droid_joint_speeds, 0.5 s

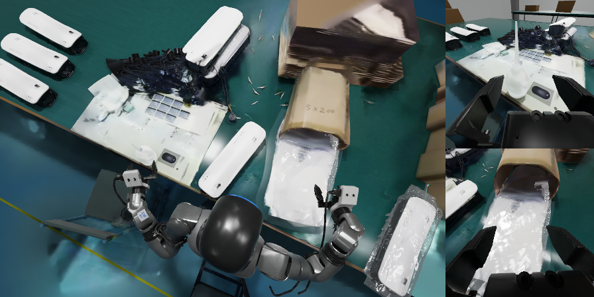R joints -17 -56 -34 -18 33 74 46, 296 -273 176, 72 33 -61, 38 -92 -6, 82. L joints 30 7 84 -43 -44 47 -26, 84 397 154, 82 50 -30, 52 -85 1, 82. Camera 72 48 917, 25 12 -96, 42 -91 0

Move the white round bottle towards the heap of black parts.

[0.00, 0.00, 0.00, 0.00, 0.00, 0.00, 0.00, 0.00, -0.05, -0.09, -0.01, 0.02, 0.06, -0.06, 0.06, 0.00]
